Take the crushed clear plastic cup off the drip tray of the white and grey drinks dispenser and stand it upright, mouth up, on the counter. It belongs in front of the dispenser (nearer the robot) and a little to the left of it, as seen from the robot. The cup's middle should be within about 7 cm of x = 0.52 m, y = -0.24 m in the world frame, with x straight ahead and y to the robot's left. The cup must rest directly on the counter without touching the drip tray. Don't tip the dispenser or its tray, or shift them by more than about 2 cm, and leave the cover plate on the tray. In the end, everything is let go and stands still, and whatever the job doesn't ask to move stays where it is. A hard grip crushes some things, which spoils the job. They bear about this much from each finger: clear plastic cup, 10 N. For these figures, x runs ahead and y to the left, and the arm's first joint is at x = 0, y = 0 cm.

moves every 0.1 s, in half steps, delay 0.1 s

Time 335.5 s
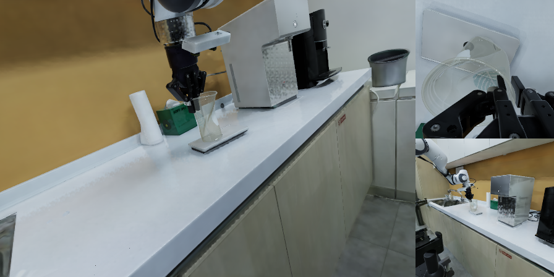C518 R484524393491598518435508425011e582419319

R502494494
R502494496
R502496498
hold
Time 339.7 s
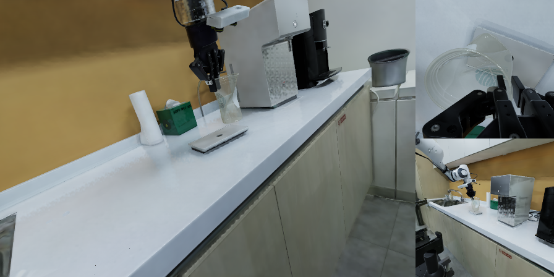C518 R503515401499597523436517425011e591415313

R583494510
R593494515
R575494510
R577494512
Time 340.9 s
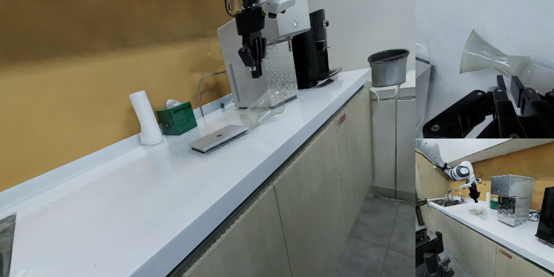C518 R536515412499597523436517425011e602411307

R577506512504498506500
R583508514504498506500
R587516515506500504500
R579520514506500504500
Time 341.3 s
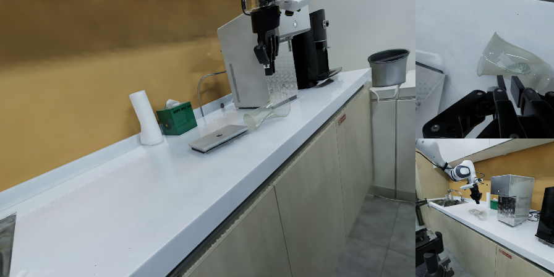C518 R547516416499597523436517425011e604410306

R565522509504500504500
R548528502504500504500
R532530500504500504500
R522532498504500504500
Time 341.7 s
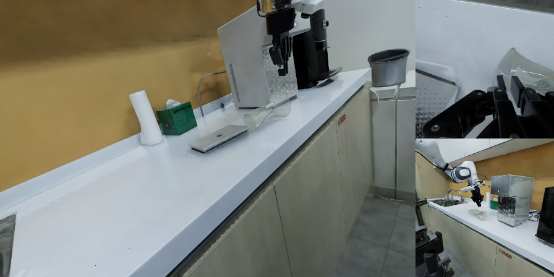C518 R557520418499597523436517425011e605410307

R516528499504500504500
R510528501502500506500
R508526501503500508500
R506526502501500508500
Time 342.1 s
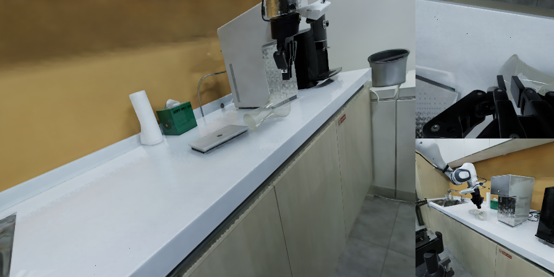C518 R558524418498597522436516425011e605410307

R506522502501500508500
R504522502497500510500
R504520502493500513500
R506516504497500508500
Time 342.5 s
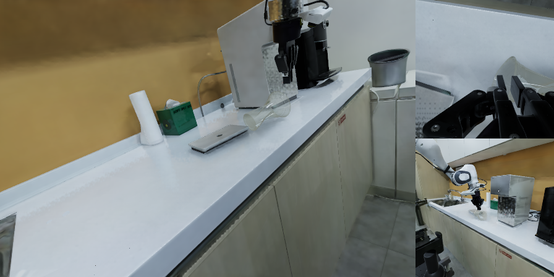C518 R558526418495598519436511424011e605411309

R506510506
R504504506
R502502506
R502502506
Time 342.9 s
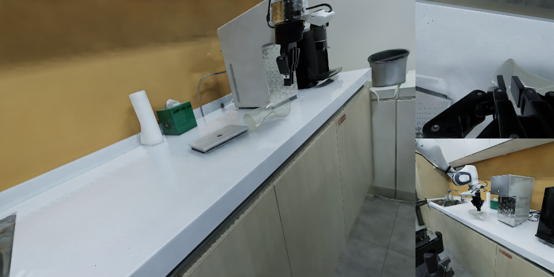C518 R559528417493598518435509424011e605411310

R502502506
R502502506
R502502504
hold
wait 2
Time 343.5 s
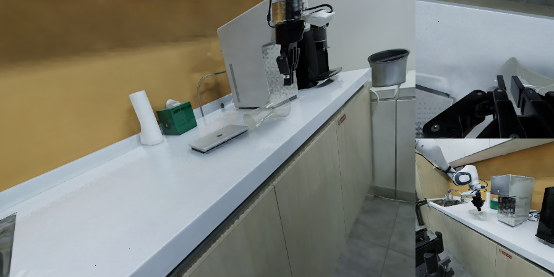C518 R559528419492598519435509424011e604411310

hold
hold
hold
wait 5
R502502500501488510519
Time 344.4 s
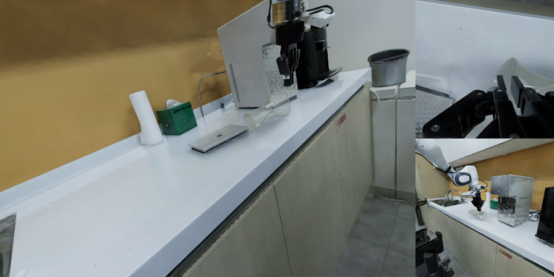C518 R559528418492598519435509424011e604411310

R502506500499474518519
R506510498500466526517
R510510499502460528508
R510510499504458528500
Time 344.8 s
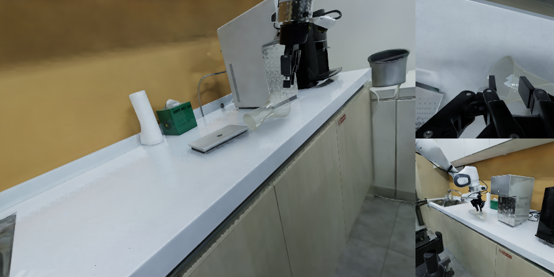C518 R558529418480597516444502417030e605411310

R510510501504458528500
R508512501502458528500
R506514500500456528500
R504514502500456528500
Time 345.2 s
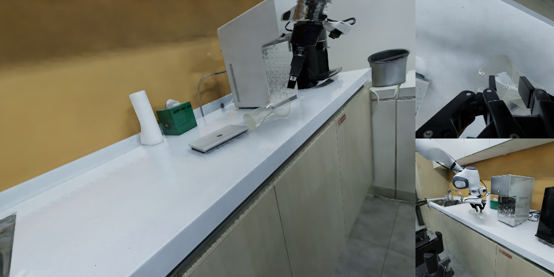C518 R560531417462592513463497407030e606411311

R501514508500456528500
R499512512500456530500
R497514514500454530500
R499514514498454532500
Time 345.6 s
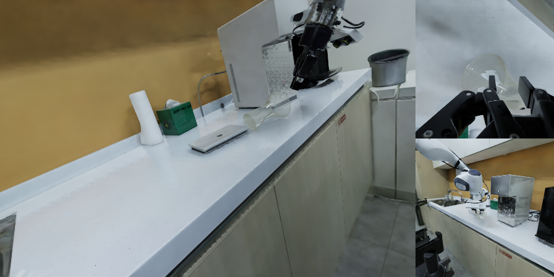C518 R561533416447585504484494401030e606412315

R499516514498456532500
R501516516498456532500
R501518516498456532500
R501518516498456532500
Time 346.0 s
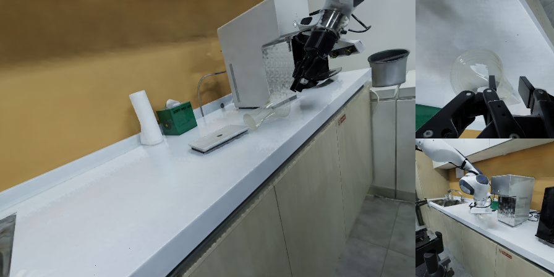C518 R562534415435575491507495400030e606416324

R501518516498456532500
R499514516498468522500
R499510516497480514500
R495506512497490508500
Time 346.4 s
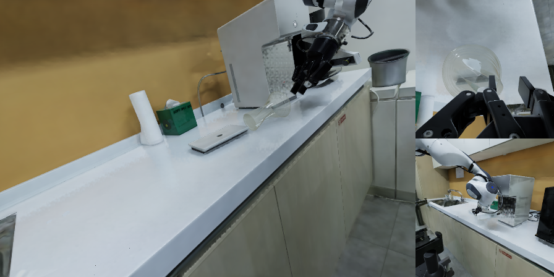C518 R562536416428567479526498404030e606420333

R494500506496494504500
R496496504496496504500
R496496502496496504500
hold
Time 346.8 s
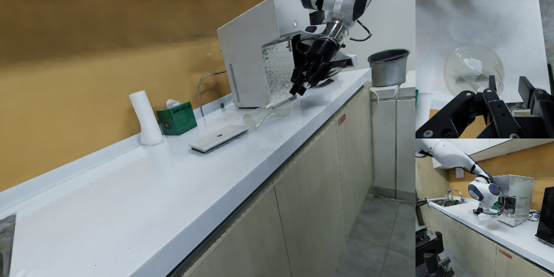C518 R562536416428565477529498404030e606422335

R500504504
R502504502
R502504500
hold
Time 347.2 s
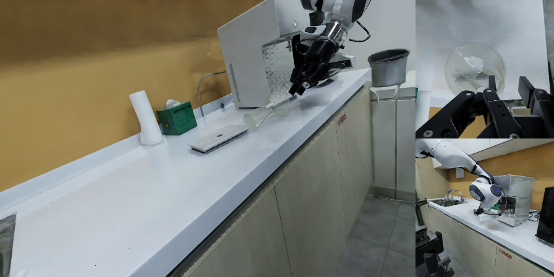C518 R562536417427564476530498405030e606423337

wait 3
R502498498
R502498498
R489508493
R477518490
R463534485
R450548482
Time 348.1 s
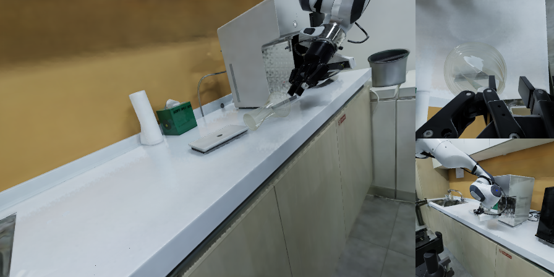C518 R560537417427563474531497405030e606423337

R451554484
R451552488
R459542493502506498500
R470532496502506498500
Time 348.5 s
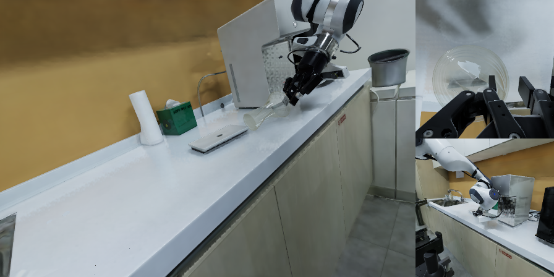C518 R553543414428564472533496406030e604425339

R480522500502506498500
R488514503504506498500
R492510505504508500483
R494508504502508500483
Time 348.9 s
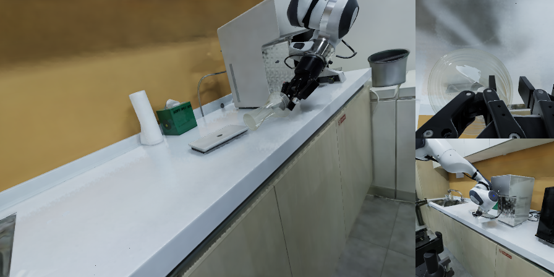C518 R551545413428564472533496406029e602425340

R494508502502508500485
R494508502502506500495
R496508500
R496506498
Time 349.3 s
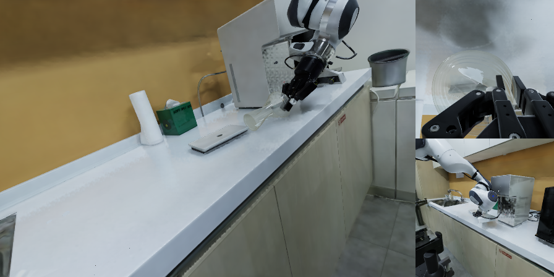C518 R550546413428564474531496405013e602425340

R500504498
hold
R504502498
R504502498
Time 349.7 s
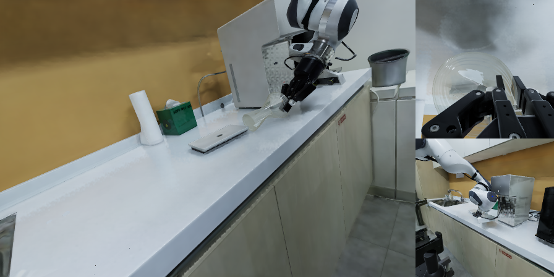C518 R550546414427564475530497405013e602425340

R504502498
R502500500514500503500
R502498504531500508500
R498494504541500511500
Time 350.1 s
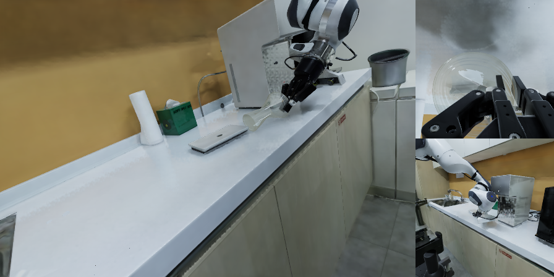C518 R550547414427564477530501405013e602425339

R496486500545500515500
R492474495535500507500
R487462491524500500500
R490460495514498497500
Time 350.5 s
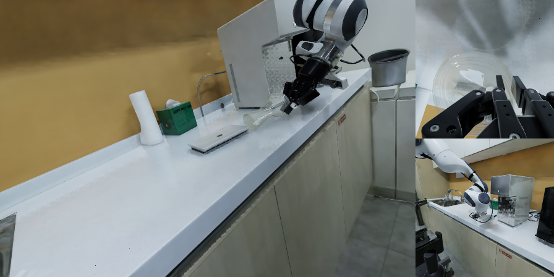C518 R551548415425565490529520407013e603422335

R490462499508498499500
R502470506
R515480509
R529484516
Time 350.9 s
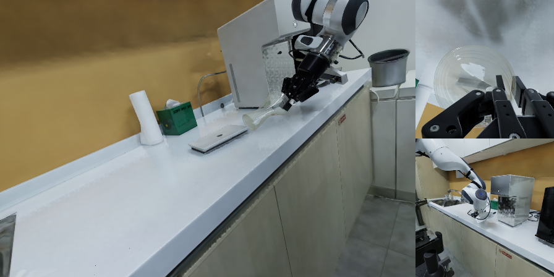C518 R550545415426566494529524408013e603420332

R542484521
R554484528
R563484531498494504500
R571484537498494504500
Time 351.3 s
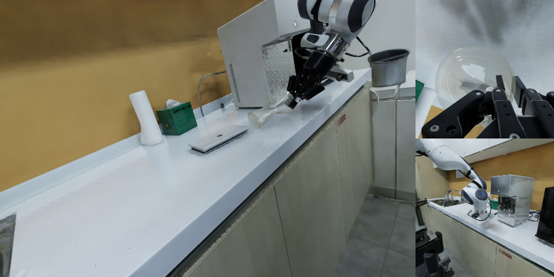C518 R557545417426567496528525407013e604420332

R575486542496492504500
R580492546496492504500
R580494548496492504500e538528545
R578498546496490502500e538530547
